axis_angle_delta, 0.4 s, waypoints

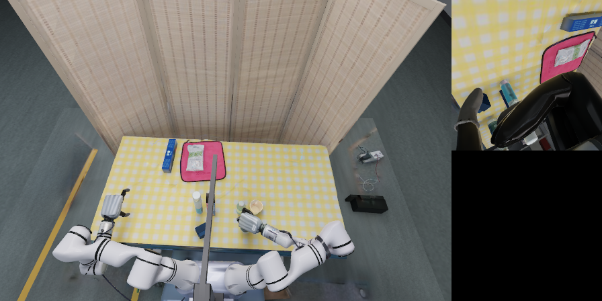R 287 -155 200, 49 -4 -87, 8 100 0, 31, tips -13 99 118, -25 125 135, -30 87 92, -42 91 72, -59 88 68. L 297 436 273, 46 -44 -77, 88 10 47, 99, tips 11 66 139, 22 155 138, 32 82 94, 39 80 74, 53 87 60. Camera -103 -29 1418, 54 1 -84, 6 -100 3

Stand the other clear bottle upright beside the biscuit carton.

right position: 2.8 7.0 0.4; rotation: 0.01 0.01 1.00 18.6; gripper: 0.5
left rotation: -0.46 0.85 -0.26 0.1; gripper: 10.3; thumb: 0.0 0.0 0.0; index: 0.0 0.0 0.0; middle: 0.0 0.0 0.0
